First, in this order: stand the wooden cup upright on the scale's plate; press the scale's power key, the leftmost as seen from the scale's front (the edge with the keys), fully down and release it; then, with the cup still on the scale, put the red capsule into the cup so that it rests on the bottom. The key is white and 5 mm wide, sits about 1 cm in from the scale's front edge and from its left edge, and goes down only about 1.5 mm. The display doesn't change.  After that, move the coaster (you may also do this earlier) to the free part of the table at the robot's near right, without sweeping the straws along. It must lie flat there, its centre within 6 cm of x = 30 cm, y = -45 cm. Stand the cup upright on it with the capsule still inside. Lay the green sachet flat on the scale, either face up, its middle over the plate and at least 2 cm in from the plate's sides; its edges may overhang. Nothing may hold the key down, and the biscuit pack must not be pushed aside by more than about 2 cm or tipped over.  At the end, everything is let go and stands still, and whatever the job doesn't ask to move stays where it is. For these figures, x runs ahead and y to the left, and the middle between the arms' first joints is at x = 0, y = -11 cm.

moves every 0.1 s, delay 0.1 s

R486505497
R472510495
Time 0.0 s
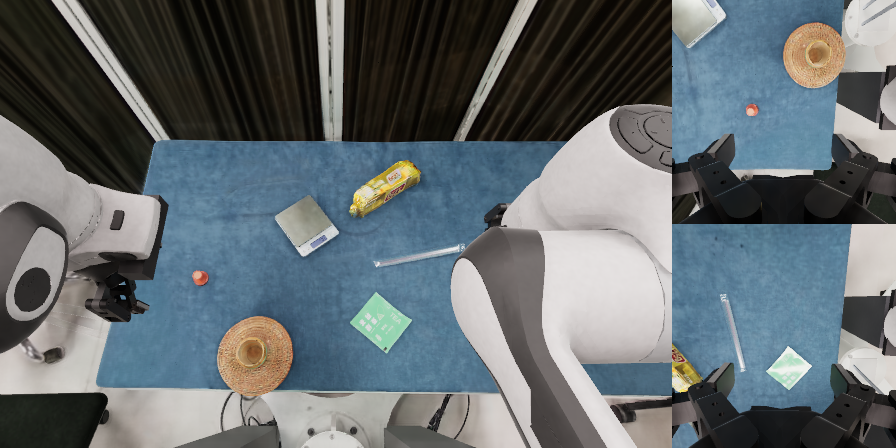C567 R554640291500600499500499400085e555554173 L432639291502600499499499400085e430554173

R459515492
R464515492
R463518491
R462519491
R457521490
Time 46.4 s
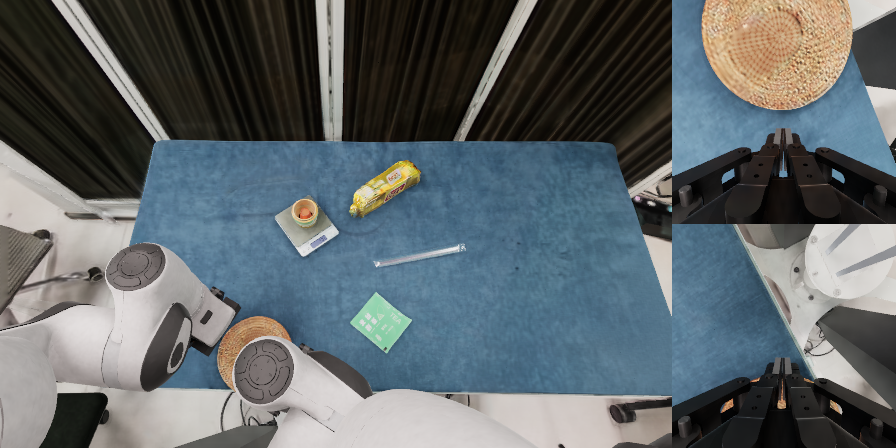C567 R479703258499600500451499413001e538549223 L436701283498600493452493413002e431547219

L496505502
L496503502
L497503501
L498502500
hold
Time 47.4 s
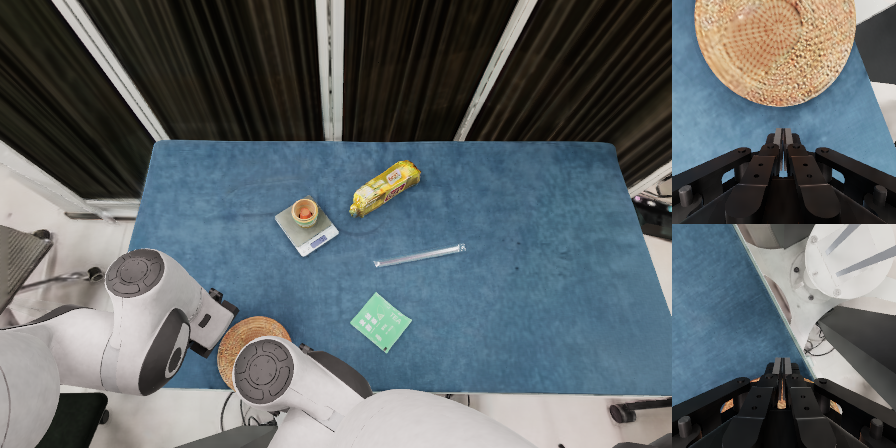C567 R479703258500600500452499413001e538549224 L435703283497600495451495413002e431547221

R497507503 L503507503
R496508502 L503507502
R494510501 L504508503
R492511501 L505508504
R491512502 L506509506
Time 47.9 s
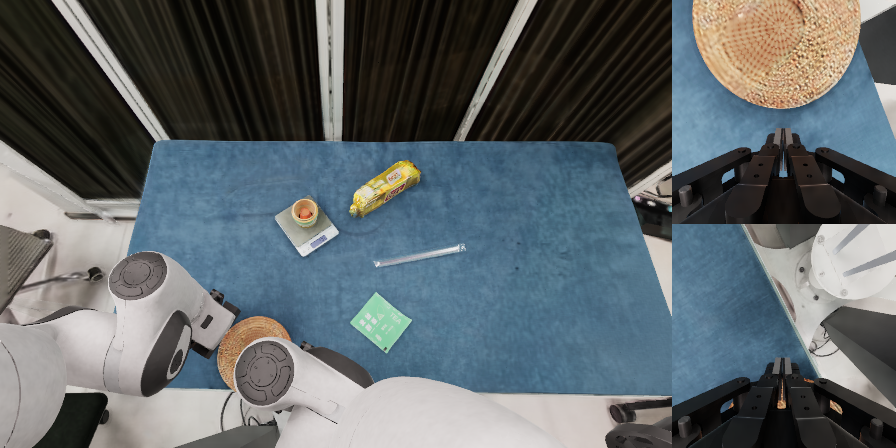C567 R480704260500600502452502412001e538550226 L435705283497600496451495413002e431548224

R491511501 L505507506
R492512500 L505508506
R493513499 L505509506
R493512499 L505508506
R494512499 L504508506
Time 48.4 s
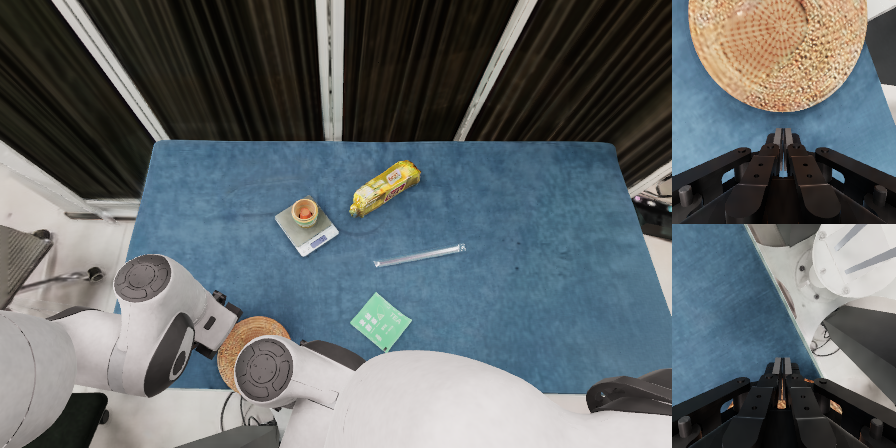C567 R479706260500600501452501412001e537551231 L436707283497600496451495413002e431548228

R494512499 L504509506
R494512499 L503509506
R494512499 L503509505
R494512499 L502509505
R494512500 L502508506
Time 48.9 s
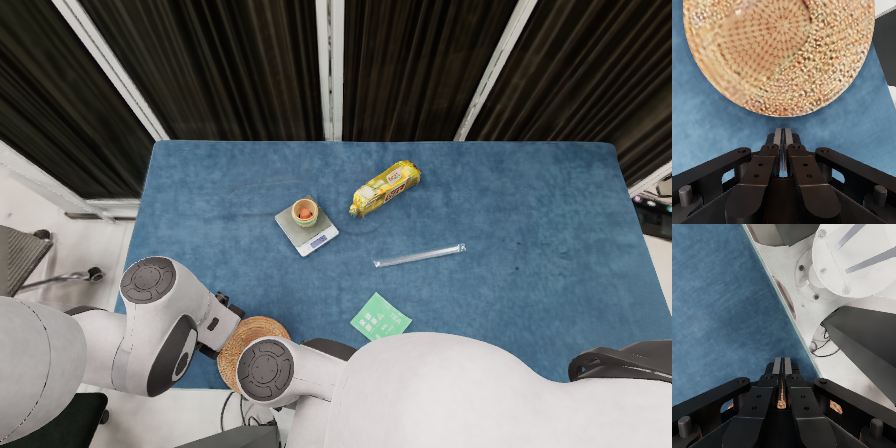C567 R479709260500600501452501412001e535553234 L436710283497600496451495413002e432550232

R494512500e488508512 L501508506
R495513500e487508511 L501508506
R495513499 L501509506
R500500500500500500499 L500500500
R500500500
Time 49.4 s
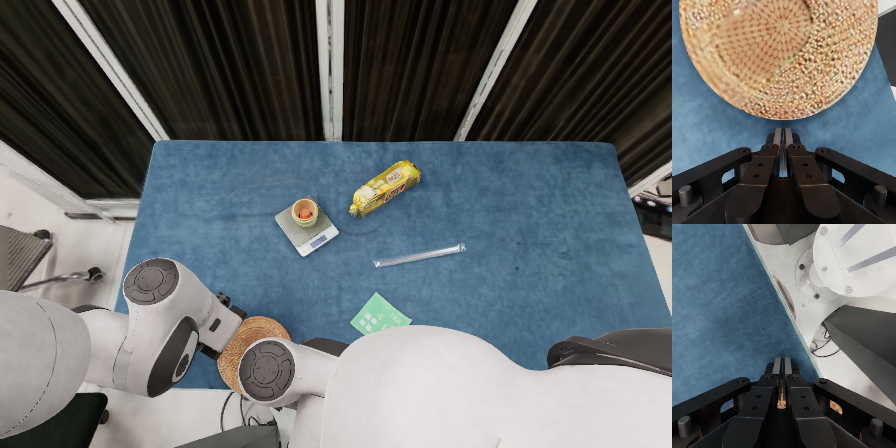C567 R479711260500600502452501412001e533554235 L436711283497600496451495413002e432550234

L500499500
L500498499
L500497499
L500497499
L500497499
R499501500498500500499 L501497499
R498502500 L501497498
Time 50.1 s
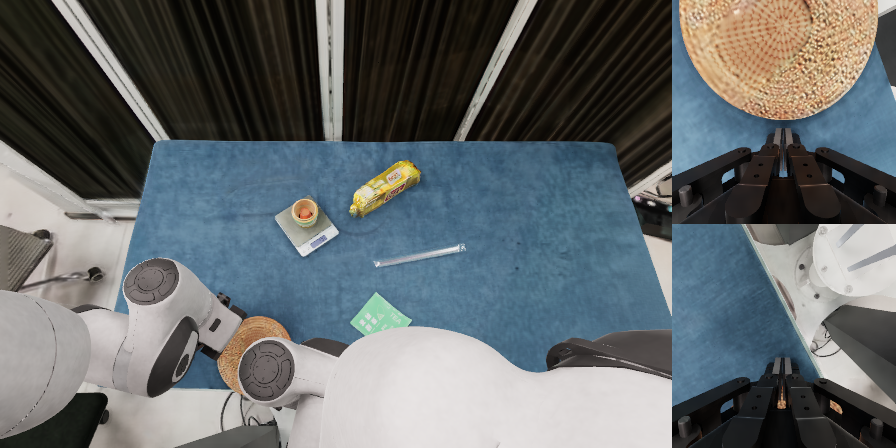C567 R479711261500600501451501413001e533554235 L436711283497600496451495413002e432550234

R498504500 L502497498
R497505501 L504499497
R495507501 L505500496
R493509502 L507502495
R492510502 L508503495
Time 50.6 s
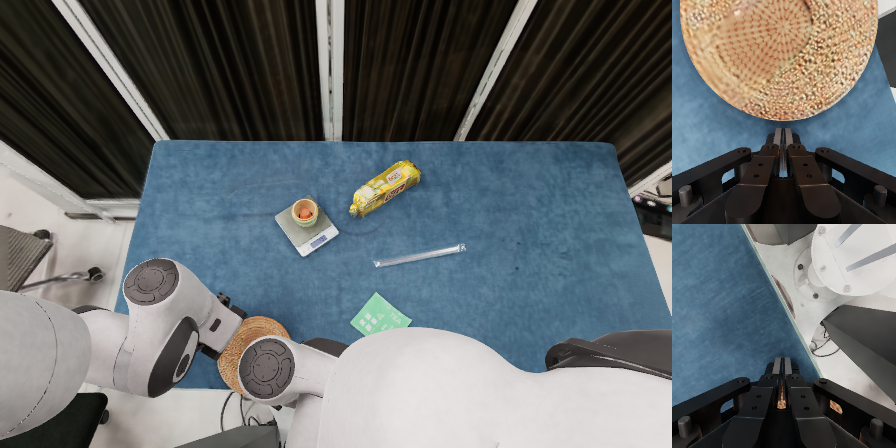C567 R478711260500600501451501413001e533554235 L437711283497600496451495413002e432550233

R491509503e488507509 L510504494
R489507503e489506507 L511504493
R488504504 L512503492
R486501504 L514503492
R487501504 L514503492
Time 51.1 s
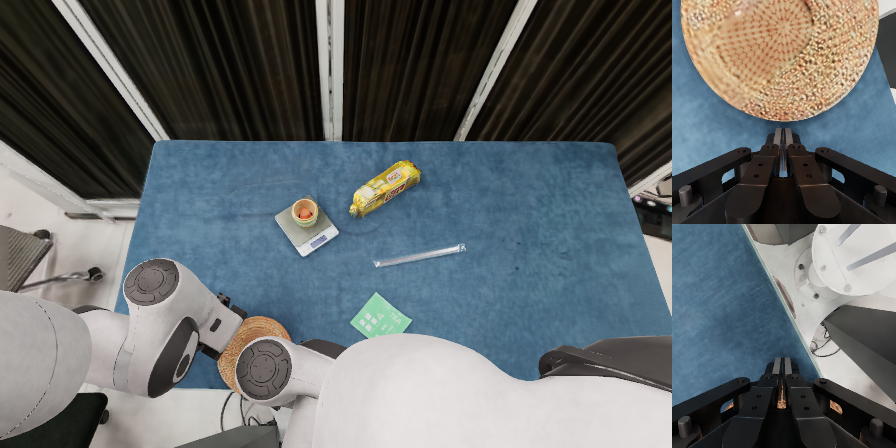C567 R477710261500600501451501413001e532554234 L437711283497600496452495412002e432550233

R492504502 L513504493
R494507501 L511506493
R493507501 L511508493
R500500500500500500499 L500500500500500500499
hold
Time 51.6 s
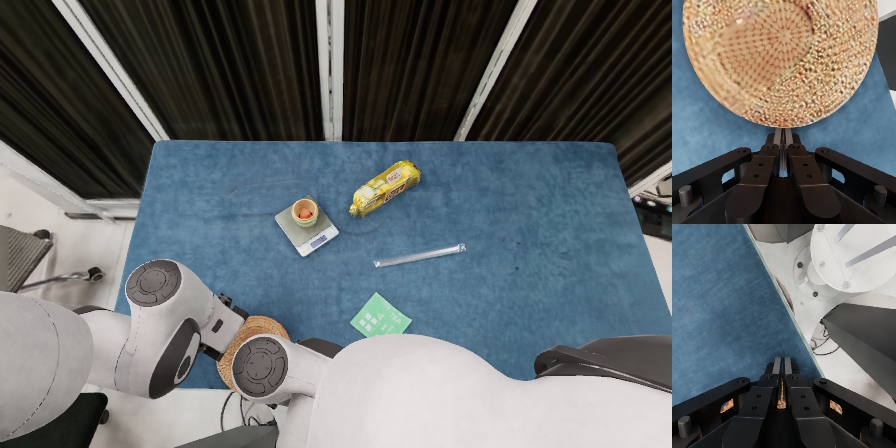C567 R477710261500600501451500413001e532554234 L437711282497600496452495412002e432550233

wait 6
R497500502 L504500498
R493500504499500500499 L507500496499501500499
R490500506 L510500494
R487499508 L514499492
R485497509 L514498492
R483496510 L515496491
R483489510 L513490490
R483482511 L512484489
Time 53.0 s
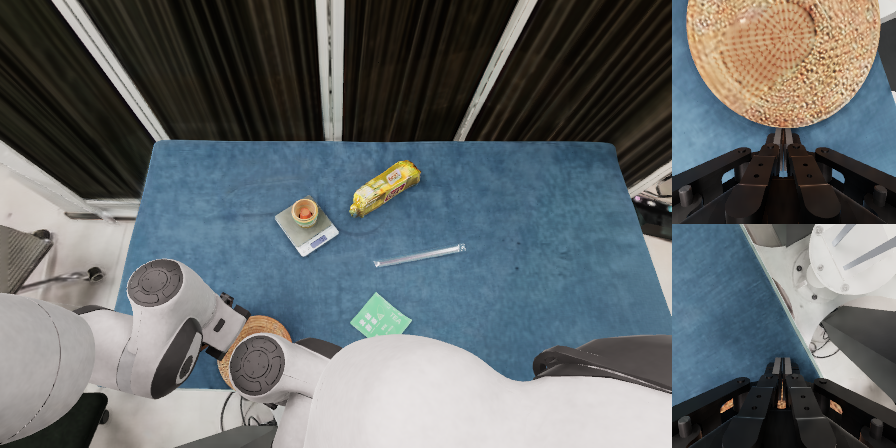C567 R477710260502600499450500413001e533553232 L439709283498600496453496412002e432549229

R482467511 L511471488
R482453512502499502499 L511459489
R483458513503498502499 L511465488
R484467512504498503499 L512475488
R485479511503498503499 L513488486
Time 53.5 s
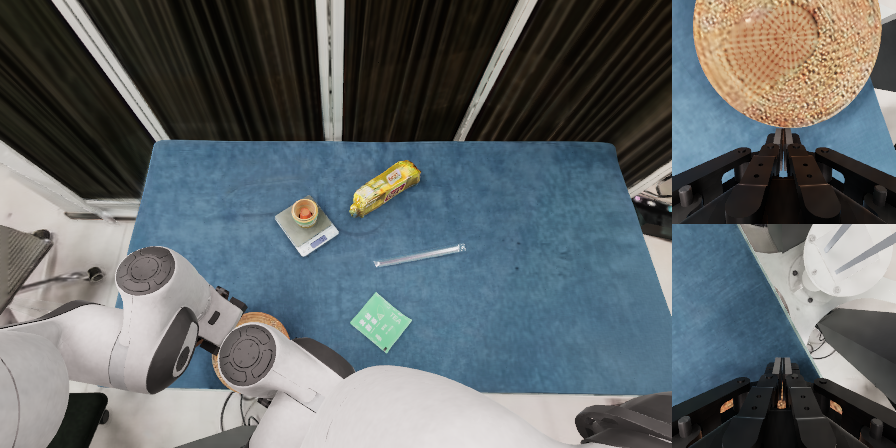C567 R476701261503600498450500413001e536550226 L438699284497600497453496412002e432547219

R485488509502498503499 L513497484498503500499
R485492509501498503499 L514502485498503499499
R485493509501499503499 L514503486497503499499
R484492509502499504499 L513502487498502499499
R484492509502499504499 L513502487498502500499
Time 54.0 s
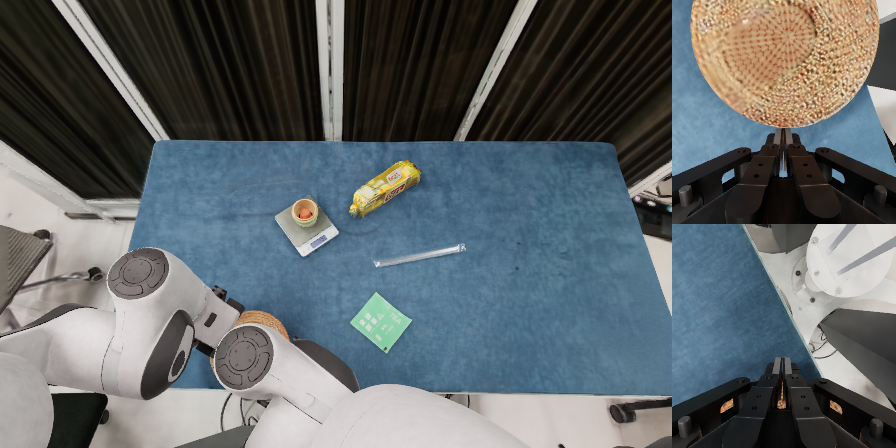C567 R477700261503600498451500413001e537549223 L438698283497600497453496412002e432546214

R484492509502499504499 L513502488498502500499
R483492510502499504499 L513502488498502500499
R483492510502499504499 L513502488
R483492510502499504499 L513502488
R496492516502500504499 L526502495498503500499
R509491521502501504499 L540501501498503500499
R514491524502501504499 L545501504498503500499
R521490527503501504499 L552502509498503499499
R524489529504502504499 L555504511497503499499
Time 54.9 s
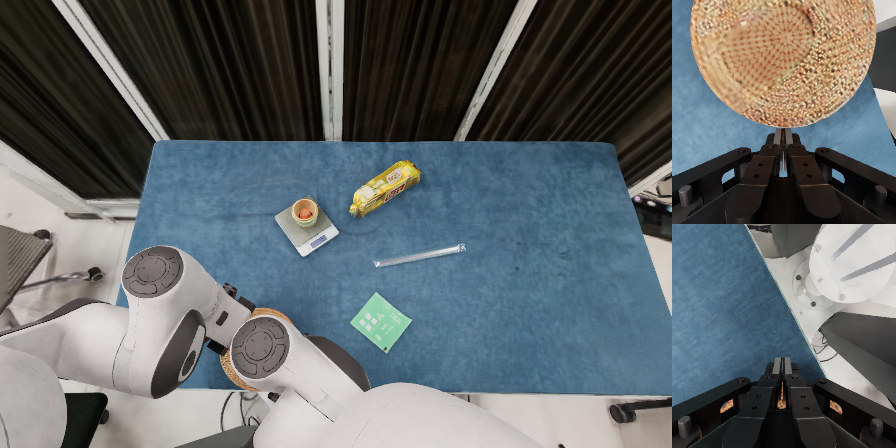C567 R485701264504600496449499414001e539549221 L447697287497600500450498413002e433546215

R520489527504502504499 L551506509496503499499
R522489528504502504499 L553507510496503500499
R523490529504502504499 L555508511496503500499
R520490527504502504499 L551508509496503500499
R522490528505502504499 L554508510496503500499
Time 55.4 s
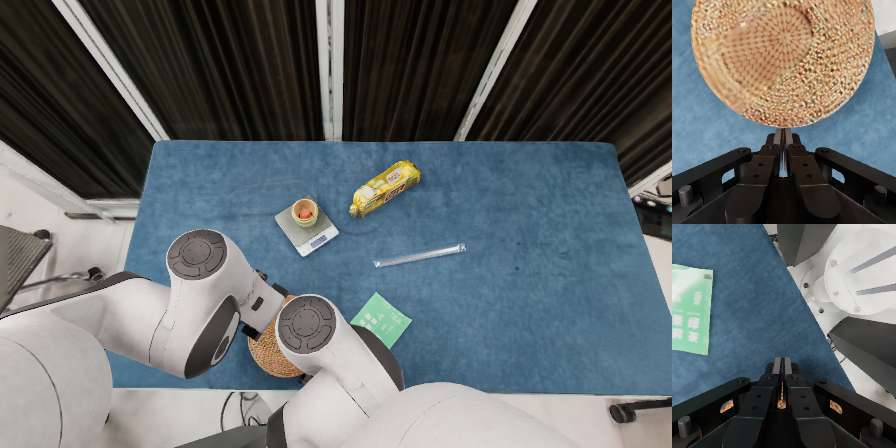C567 R498700269503600496446498416001e543548218 L461696293499600501447500415002e436547221

R524490529505502504499 L555509511496504500499
R520490528505501504499 L552508509496503500499
R523490529504502504499 L554509510497504500499
R524490530504502504499 L556509511497504501499
R521491529505502503499 L552509509497504501499
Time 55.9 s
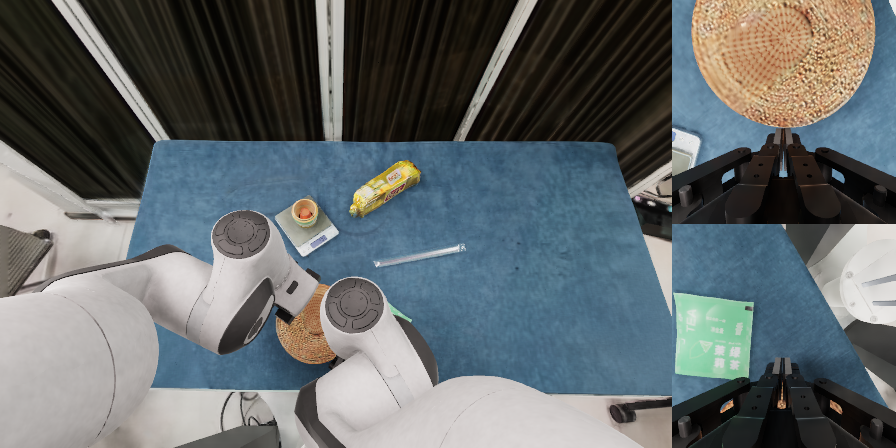C567 R511700275502600496443498418001e546547217 L474696300500600501444501417002e440549229

R523491530505502503499 L555509510497504501499
R526491530505501503499 L557509511497504501499
R522491529505501502499 L553509509497503501499
R525491530505501502499 L556509510497503500499
R527491531505501502499 L558510511497504500499
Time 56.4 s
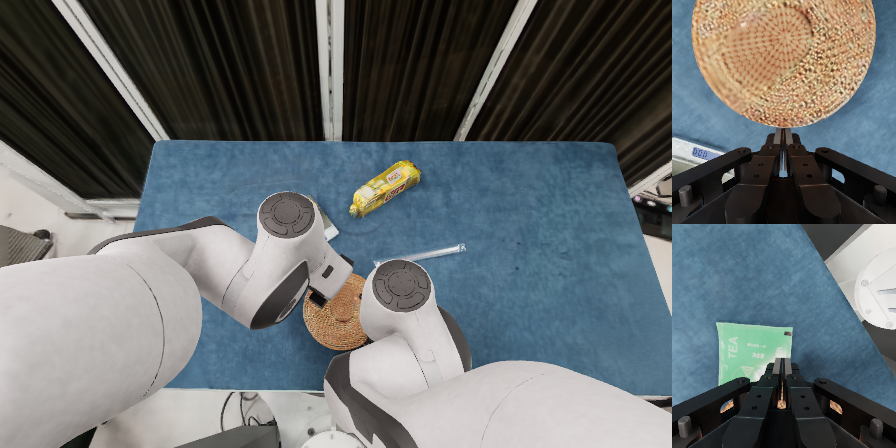C567 R522699279501600496439497421001e548547217 L487695306500600502441501419002e443552235

R524491530505500501499 L554510508497504501499
R527491531505501501499 L557510509497504501499
R529492532505501501499 L559511510498504501499
R525492531504500501499 L554511508498503501499
R528492531504500501499 L557511508497503501499
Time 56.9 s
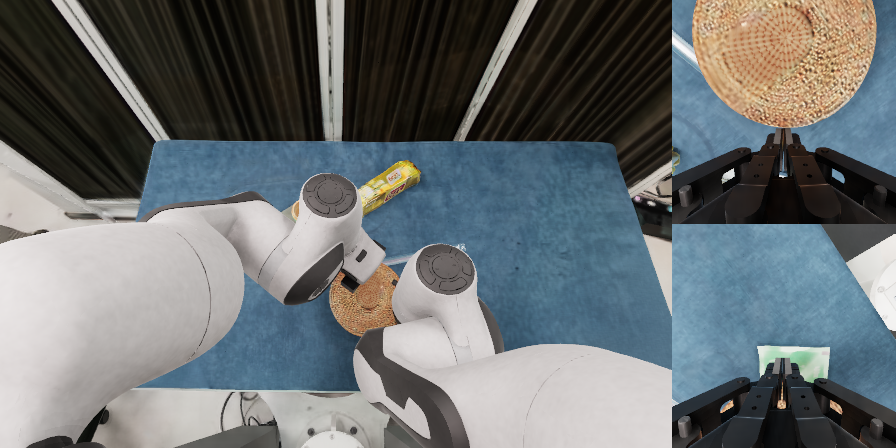C567 R535699285500600496436497423001e551547217 L501695313500600502438502422002e447555242

R530492532504500500499 L559511508497503501499
R527493531504500500499 L555511506497503501499
R530493528503501500499 L558511504497503501499
R533494526503501500499 L561512501497503501499
R529495523 L557512498497503501499
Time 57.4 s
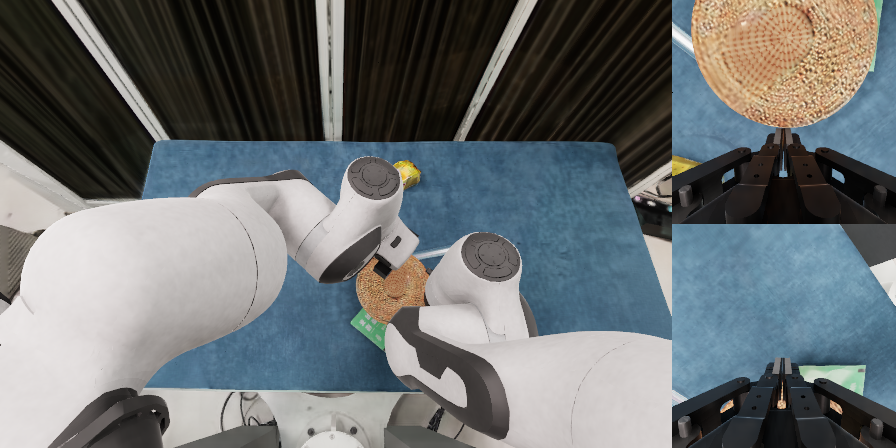C567 R550698289499600498433498426001e554547218 L516694319500600502435502424002e453560249

R533496519502500499499 L561512494497503501499
R535496515502500499499 L563512490498503501499
R531496514 L558512488498503501499
R533496510502501500499 L561512484498503501499
R535496506 L562512480497503501499
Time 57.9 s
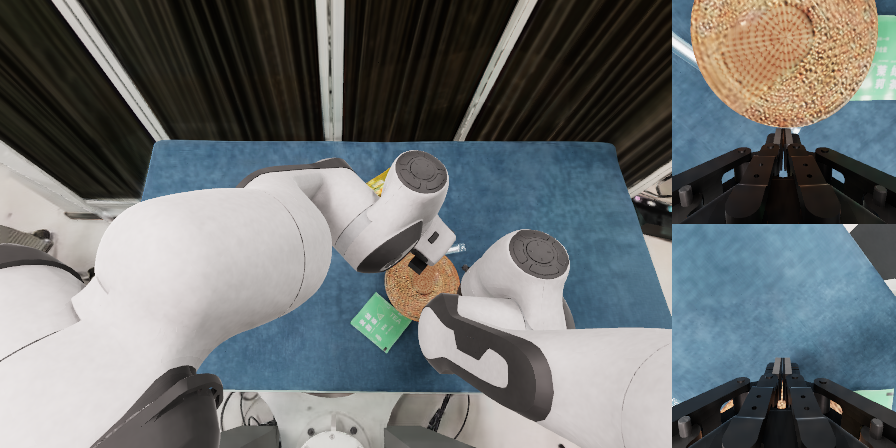C567 R564698289499600498431498428001e557547218 L531694320500600502432502426002e460565252

R530496505502500499499 L557512479497503501499
R533496502 L560513476497503501499
R535495501502499498499 L562513474497502501499
R531495502503498499499 L557512475497501501499
R534496501504498498499 L560513474496501501499
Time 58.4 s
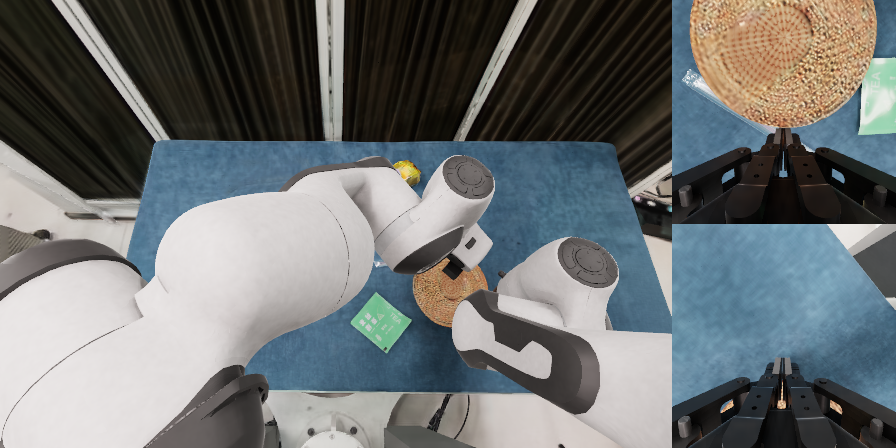C567 R578698285499600498429497430001e560547217 L546694316500600502430501428002e466570254

R534496501505498497499 L559514474495500502499
R531497502505498496499 L556515475495500503499
R526501503505498496499 L553519476495500503499
R521504504505497496499 L547522477496500502499
R516506506504497497499 L542523479496500502499
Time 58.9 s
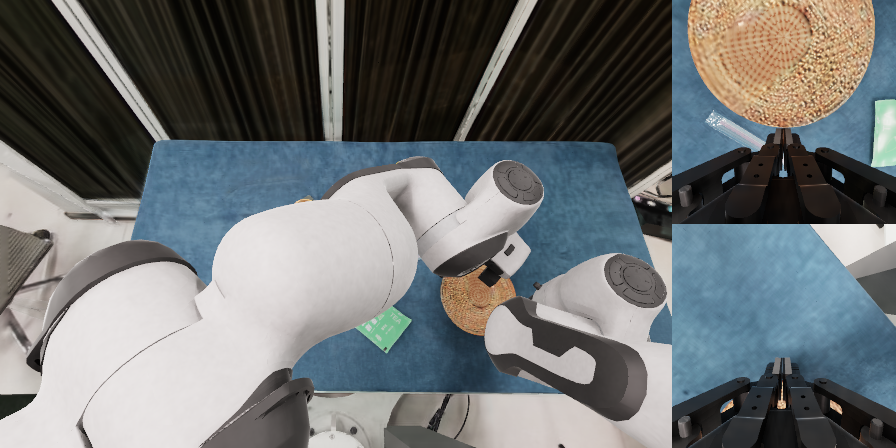C567 R590698282501600501428501430001e562547217 L557695313497600499430497428002e472575255

R512508507504497497499 L538523479496500501499
R509508508503497497499 L534521480497500501499
R504506510502497498499 L529517481
R501507510502497498499 L526517481
R499508511502497498499 L523517482
